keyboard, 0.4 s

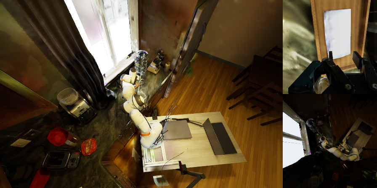R -132 1168 942, -14 97 22, -59 -26 77, 50. Camera 1267, 0 84 54, 100 0 0

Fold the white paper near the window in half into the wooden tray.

> d7 r20 s8
